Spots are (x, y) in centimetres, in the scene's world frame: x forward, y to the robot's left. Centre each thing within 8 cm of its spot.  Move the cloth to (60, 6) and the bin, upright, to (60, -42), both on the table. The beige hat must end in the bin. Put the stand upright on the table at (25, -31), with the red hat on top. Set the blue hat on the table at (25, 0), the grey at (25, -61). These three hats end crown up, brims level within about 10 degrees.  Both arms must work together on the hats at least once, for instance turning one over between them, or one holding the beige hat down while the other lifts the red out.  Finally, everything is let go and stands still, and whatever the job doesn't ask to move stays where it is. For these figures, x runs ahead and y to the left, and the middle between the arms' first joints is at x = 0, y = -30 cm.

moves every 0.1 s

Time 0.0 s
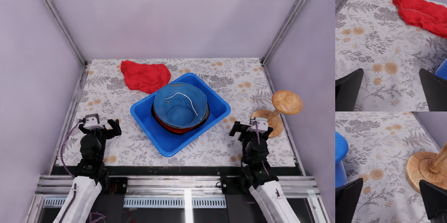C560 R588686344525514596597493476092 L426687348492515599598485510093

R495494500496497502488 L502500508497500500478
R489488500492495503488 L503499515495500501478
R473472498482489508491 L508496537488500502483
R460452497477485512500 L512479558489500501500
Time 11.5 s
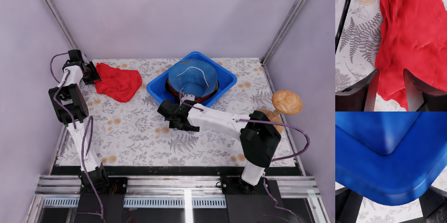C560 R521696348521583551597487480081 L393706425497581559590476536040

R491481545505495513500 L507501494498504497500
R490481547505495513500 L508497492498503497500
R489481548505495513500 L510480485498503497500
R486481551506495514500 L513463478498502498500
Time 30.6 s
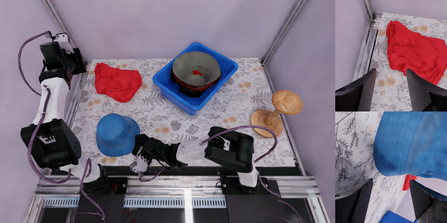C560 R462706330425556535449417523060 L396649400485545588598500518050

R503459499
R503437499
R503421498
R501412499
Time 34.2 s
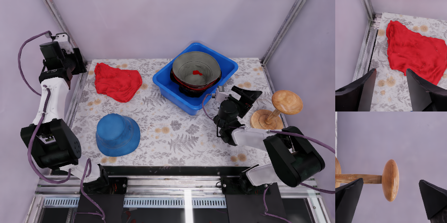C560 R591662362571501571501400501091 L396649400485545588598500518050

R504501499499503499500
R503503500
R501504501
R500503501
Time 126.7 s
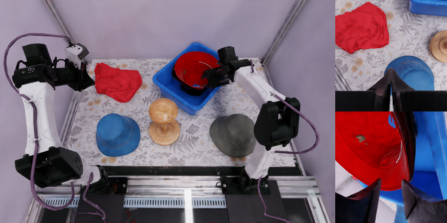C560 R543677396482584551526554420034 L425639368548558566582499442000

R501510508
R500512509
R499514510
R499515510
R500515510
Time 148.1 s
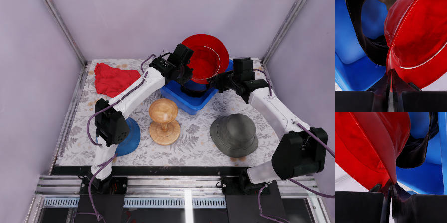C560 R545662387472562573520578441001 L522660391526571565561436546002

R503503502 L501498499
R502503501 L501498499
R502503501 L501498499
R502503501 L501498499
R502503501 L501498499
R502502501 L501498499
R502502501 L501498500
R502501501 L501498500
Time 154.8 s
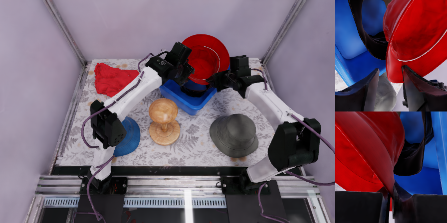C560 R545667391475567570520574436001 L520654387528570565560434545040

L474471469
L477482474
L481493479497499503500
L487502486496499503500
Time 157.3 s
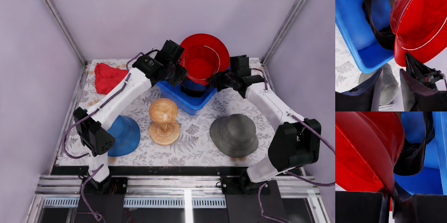C560 R545666391475567570521575437001 L512648379526572565561436547014

R500487499505500502499 L466489494505511507473
R500480499508500502499 L449478490509517510500
R499474499510500503499 L430467490513522512500
R499471500511500504499 L423460490515526513500
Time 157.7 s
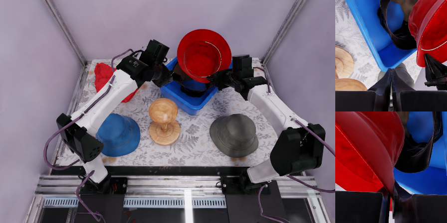C560 R546660390474561575520579442001 L497645376525572565572441537000

R498470500512500504499 L424466489516530515500
R497471500512499503499 L428477487516533518500
R491470496517494493499 L429491486515535521500
R484467493523489484499 L429496487515536523500
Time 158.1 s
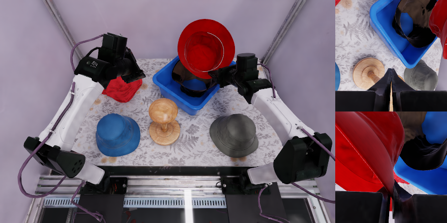C560 R545651389473551582521586454001 L470636373529566569586450511000

R477465488531483470499 L429499488517538523500
R470462484537479461499 L429502487518539524500
R470461484541478455499 L430507486518541524500
R472461486543479452499 L432508486519542525500
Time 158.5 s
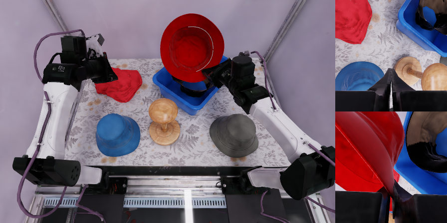C560 R535641383466531589556583492002 L444636371533563571594472482000

R473461487545480450499 L441507488518540522500
R473462487545480450499 L450508488516538520500
R472466485546482449499 L469505490513533514500
R472469483546484449499 L483504493510527509500
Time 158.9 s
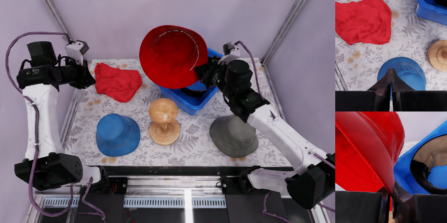C560 R525630376455511589582544536002 L425638368537561570590495456000

R470477480548489449499 L497502497506520504500
R469482479549492449499 L503500500504515500500
R469489477551497450499 L506499501502510498500
R469491477553501452499 L505498502502507496500
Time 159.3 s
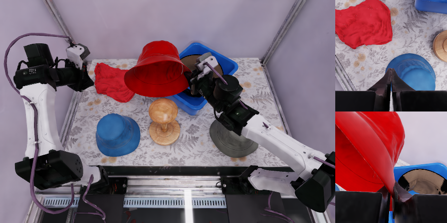C560 R513628367443496582581482555002 L424639367542561567584501446000

R470492476555504454499 L504497502501505496500
R471490476557506455499 L504497502501505495500
R470489477558507457499 L503497502501504496500
R469493477558507457499 L503497501501503497500
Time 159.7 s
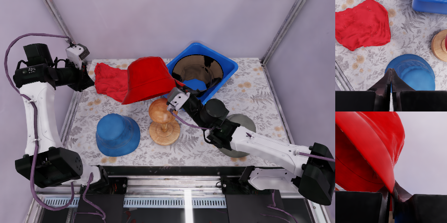C560 R502628357436481574559426532001 L424640368545560566583499444000

R470495478553507460499 L503495500501502498500
R473495478549506463499 L503495500
R480492483538505473499 L501497500
R485494487529504480499
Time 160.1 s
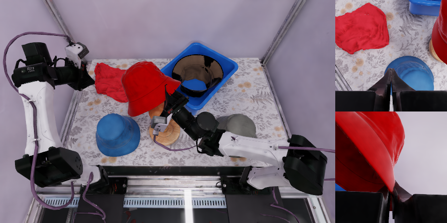C560 R495627350431473567530405493001 L425638368548558566582499442000

R489497492518502488499 L499503500
R491502496510501492499 L499502500
R491507498505499495499 L499502500
R491510499502499496499 L499502500
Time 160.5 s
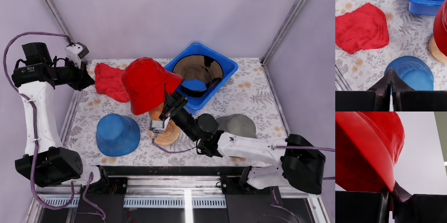C560 R495624349431469566523405480001 L425638368548558566582499442000

R490511500500498497499 L499502500
R490512500499498497499 L499502500
R491511500499498498499
R494507499
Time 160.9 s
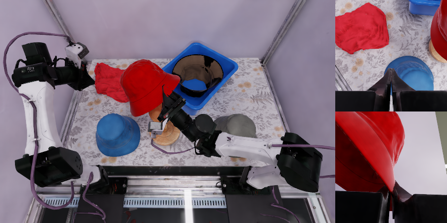C560 R492627349430471565521404480001 L425638368548558566582499442000

R498502499
hold
R501498500
hold
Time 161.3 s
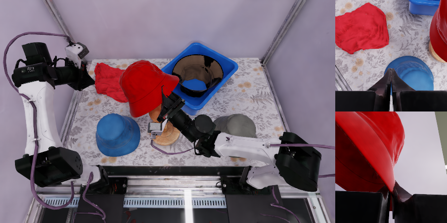C560 R492627349429471564521404480001 L425638368548558566582499442000

hold
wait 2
R505505497
R509509494
R520521485
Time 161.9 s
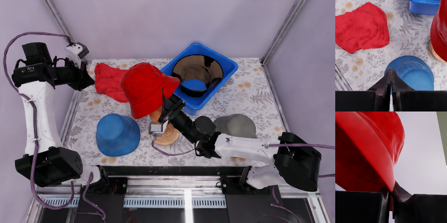C560 R493631348428473564520404481001 L425638368547558566582499442000

R530527477
R540527469502500504499
R544523467504501507499
R544514469504502508499
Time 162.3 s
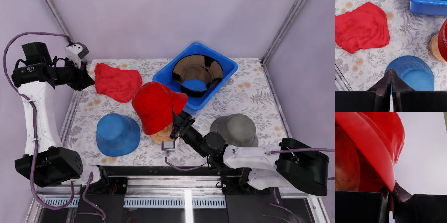C560 R502646339425477563516403484001 L425638368547558566582499443000

R542508471504503508499
R538501476504503508499
R534498480504504508499
R526506488501504504499 L504501499500502500500
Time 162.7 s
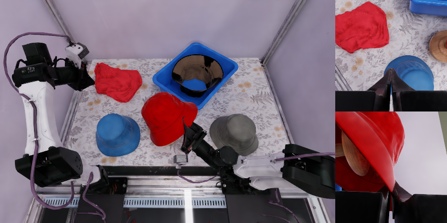C560 R512651330426473561520404482001 L425639368547559566582499443000

R519514492499504501499 L507501498500504500500
R514524498496504497499 L517504495500509500500
R509533501493504493499 L527506492500515501500
R505541505491505490499 L540510487500522501500
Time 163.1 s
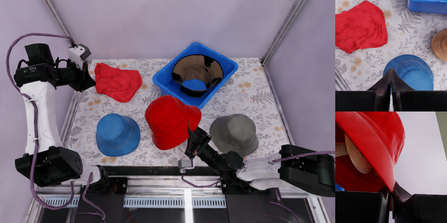C560 R515653327426471561523404481001 L427640367549560563579499439000

R502549507489505487499 L552511483500528501500
R500555508488504484499 L559512480500533500500
R499560509487504482499 L562512478500535500500
R501558508486504482538 L561513478500535500500
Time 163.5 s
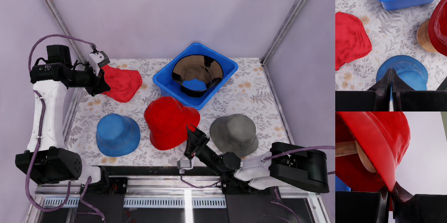C560 R514658328426475562519403484005 L442644363563562547560500420000

R502558507486504482538 L560514478499534499500
R508550503486504483530 L553512479499530499500
R510530498489503488500 L546510481499527498500
R518524489487502487500 L534505484499521498500
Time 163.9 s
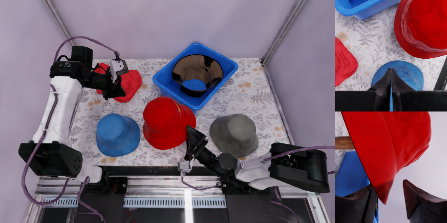C560 R515668328424490565508401494039 L457649359572564527536499407000

R526522483485503485500 L526502487500516497500
R525508485476504486500 L517498490500511497500
R520502492467505484500 L513494492501508496500
R514491498458506486500 L511493493501506496500
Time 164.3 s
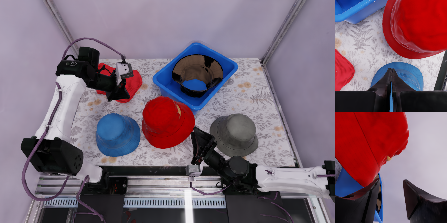C560 R520661323423494564512401504039 L459651358573565522529499404000

R514471498452506493500 L511493494500505496500
R518461498447505507540 L510493494500505496500
R523460497443505518540 L510493494500505496500
R522471498441505527540 L509493495501504497500
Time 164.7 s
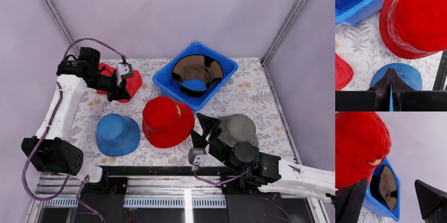C560 R522642324424506565526411538079 L461651357574564519527498404000

R517490497442503531515 L507493497501503497500
R508504495445501533510 L504493499
R504499494447500536500 L501495500
R502487493452501538500 L500497501
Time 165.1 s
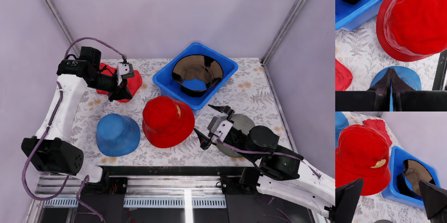C560 R527636326425508565555452569091 L462649356576562518525498403000

R500479493457501538500
R498484492466500529500
R498492493473499521500
R498499494481498511500
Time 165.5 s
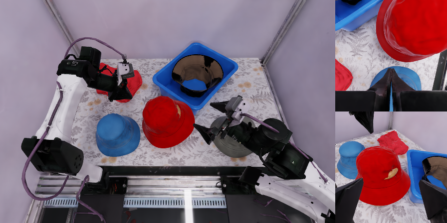C560 R526630325423503564564491577091 L462649356577562518525498403000

R499502495487499505500
R500502497492500502500
R501502497494500500500
R503502499496501499500
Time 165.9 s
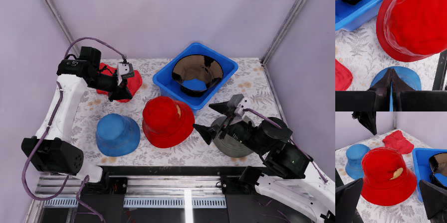C560 R526630325423503563563499577091 L462649356577562518524498403000

R503502499496501498500
R503502499497500498500
R502503499
R501504500
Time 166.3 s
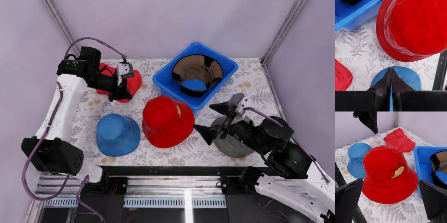C560 R526630324422506563563500578091 L462649356577562518524498403000

R501503500
hold
hold
hold
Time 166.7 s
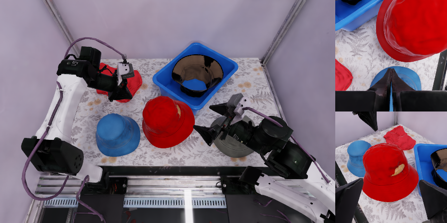C560 R527631324422507563563501578091 L462649356576562518525498403000

R500498501
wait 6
L499506498500501503500
L498512495500502505500
L499527489499505509500
L501541483498507513500
L510546481497507511500
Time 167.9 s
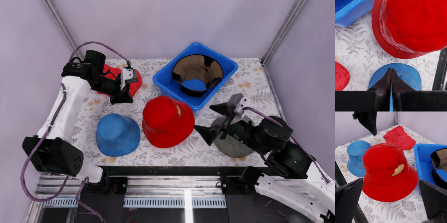C560 R527631324422507563563501578091 L463656353573567514521497402000

L516541485499505509500
L521532491502502505500
L524527495503499502500
L521517497502498501500
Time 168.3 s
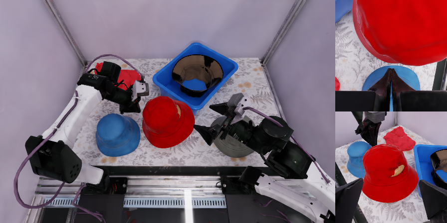C560 R526630324422506563563501578091 L470666349569571509515497401000

L519509500502497500500
L514499502501497500500
L510496499
L509493496
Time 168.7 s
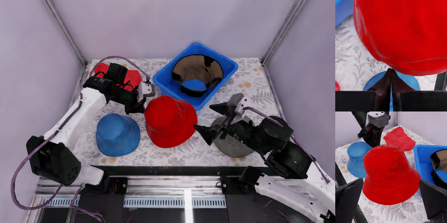C560 R526630324422506563563501578091 L474667350569572511517499402000

L510489496
L511485497
L512483497
L511484496
